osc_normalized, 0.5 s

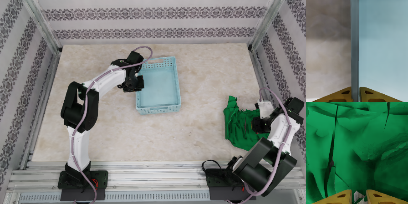R 198 -436 92, 37 -1 -93, 6 -100 4, 11. L 409 89 72, 26 -15 -95, 4 -99 17, 3. Camera -165 11 944, 50 0 -87, -1 -100 -1

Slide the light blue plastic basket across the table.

[-0.007, 0.002, -0.005, -0.001, 0.001, 0.000, -0.61, -0.370, 0.028, -0.036, 0.036, 0.052, -0.062, 1.00]
